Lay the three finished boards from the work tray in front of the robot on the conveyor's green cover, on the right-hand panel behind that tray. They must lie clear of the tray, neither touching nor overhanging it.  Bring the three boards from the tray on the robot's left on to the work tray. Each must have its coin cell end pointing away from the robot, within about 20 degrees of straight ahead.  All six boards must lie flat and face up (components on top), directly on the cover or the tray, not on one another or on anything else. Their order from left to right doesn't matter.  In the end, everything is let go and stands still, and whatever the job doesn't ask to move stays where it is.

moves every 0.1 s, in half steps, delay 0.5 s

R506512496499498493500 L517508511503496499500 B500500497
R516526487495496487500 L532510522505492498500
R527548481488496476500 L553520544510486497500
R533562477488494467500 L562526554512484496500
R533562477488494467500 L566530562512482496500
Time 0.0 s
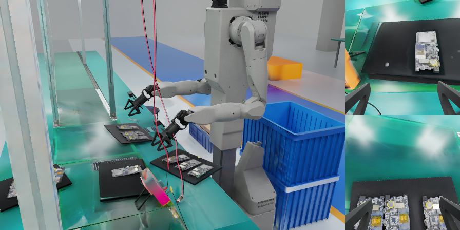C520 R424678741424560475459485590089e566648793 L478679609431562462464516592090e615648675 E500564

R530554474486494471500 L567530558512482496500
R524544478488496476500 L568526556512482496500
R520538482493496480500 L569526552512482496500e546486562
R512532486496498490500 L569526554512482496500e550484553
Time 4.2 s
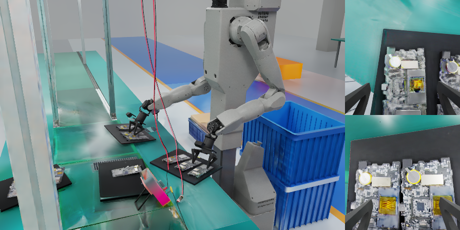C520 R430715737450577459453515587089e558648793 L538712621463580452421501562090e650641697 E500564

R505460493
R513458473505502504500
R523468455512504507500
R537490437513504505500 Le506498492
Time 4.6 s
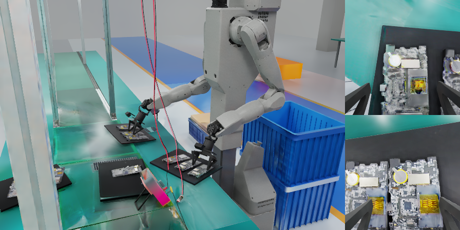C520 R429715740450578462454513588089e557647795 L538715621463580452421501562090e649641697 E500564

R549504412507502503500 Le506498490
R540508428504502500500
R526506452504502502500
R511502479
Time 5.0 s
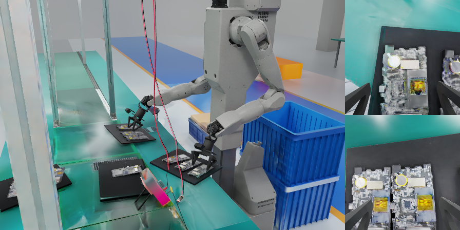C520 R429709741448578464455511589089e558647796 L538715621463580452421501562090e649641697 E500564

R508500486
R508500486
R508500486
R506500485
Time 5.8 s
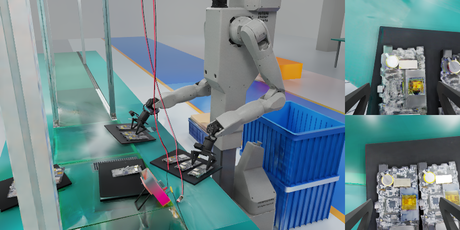C520 R435708729443578474457499590089e564649787 L537715621462580453422500562090e650641695 E500564

hold
hold
R496498509493498495500
R492494520486496492500
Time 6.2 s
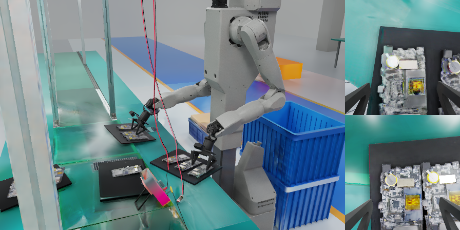C520 R436708727444578474457499590089e565649786 L537715621462580453422500562090e650641695 E500564

R486494533484494491500
R481492546486494492500
R479512541495498496500
R483532525
R495542507
R497538501
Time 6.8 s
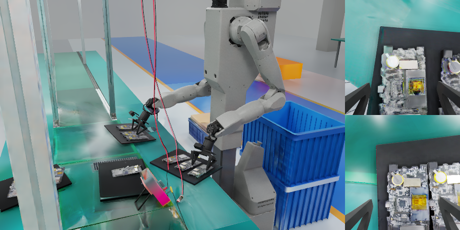C520 R437708726448578466455509589089e564649786 L537715621463580453422500562090e650641695 E500564

R493528506e485498511
R493520508e486498514
R498514510
R503514514
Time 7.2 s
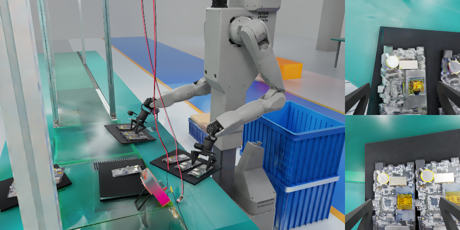C520 R434710732450578462455514588089e561648791 L537715621463580453422500562090e650641695 E500564

R498514525
R489512537
R480510548
R477512557
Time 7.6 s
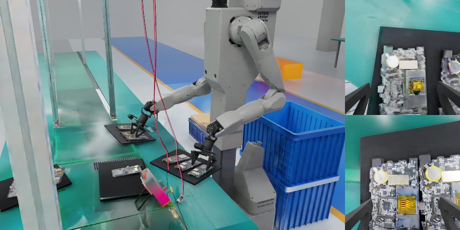C520 R435716730450578462454514588089e560648791 L537715621463580453422500562090e650641695 E500564

R477512562506502500500
R476514564510504502500
R483512558511504500500
R488506540508502501500
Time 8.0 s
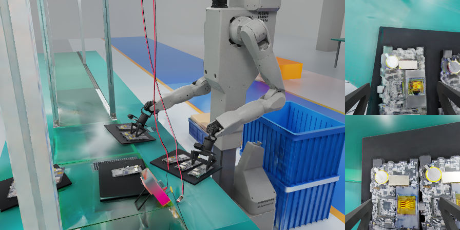C520 R435716730451577459453516587089e559648792 L537715621462580453422500563090e650641695 E500564

R494504530506502500500
R496500526
R497482523e497498523
R497462518e500496526
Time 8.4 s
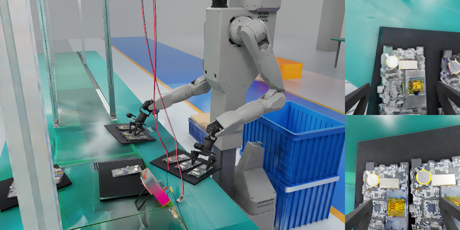C520 R431715734451576458453517586088e557647794 L537715621462580453422500563090e650641695 E500564

R504460495509502504500
R514468471515504506500
R527488450515502506500
R538504429509502504500
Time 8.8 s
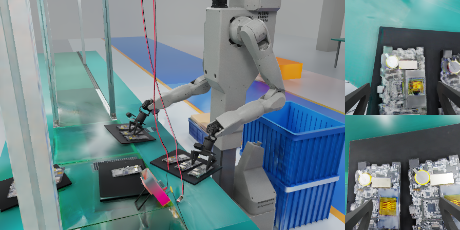C520 R431715737450577460454515587088e557647795 L537715621462580453422500563090e650641695 E500564

R533510445507502503500
R520506467506502502500
R506504491
hold
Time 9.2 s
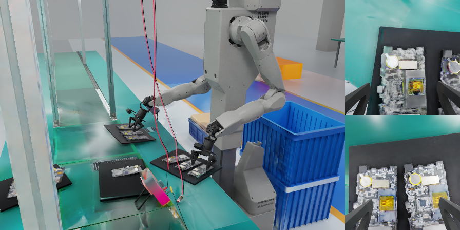C520 R431708736446578469456505590088e559648795 L537715621462580453422500563090e650641695 E500564

hold
hold
hold
hold
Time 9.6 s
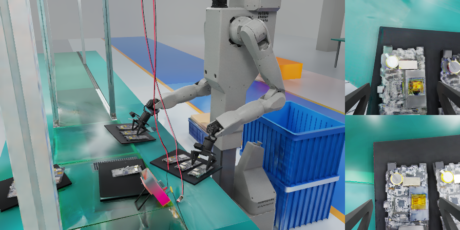C520 R437709726445579473456500590088e563648788 L537715621462580453422500563090e650641695 E500564

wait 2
R499512502 L502510501
R500522500 L504520502
R502530501 L504528502
R501528498 L499526502
R502524496 L497520501
R500518496 L496514498
R500514494 L496506498
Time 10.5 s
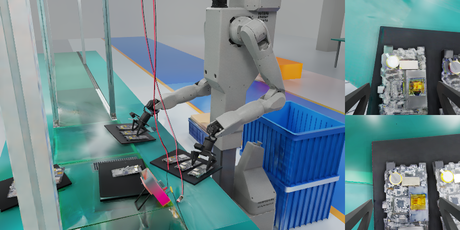C520 R437711726444579473457500590088e563648788 L537716621463580452422500562090e650641695 E500564

R500514494 L496500498
R500506494 L496498500
R501502492 L496498500
R502500494
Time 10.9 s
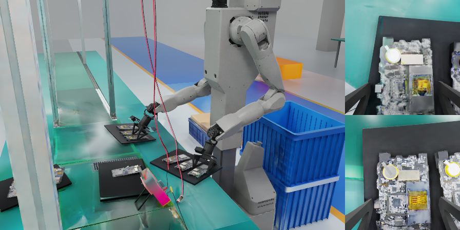C520 R438717728444579474457499590088e563648788 L538721621463580453421500562090e649641695 E500564

R502500494
R502500494
R502500494
R502500494
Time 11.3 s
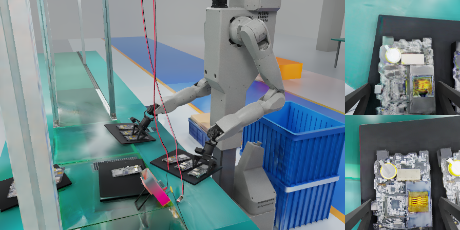C520 R437719728444579474457499590088e562648787 L538722621463580452421501562090e649641695 E500564

R502498494
R502500496
hold
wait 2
R500500500500500500494 L500500500499500502494
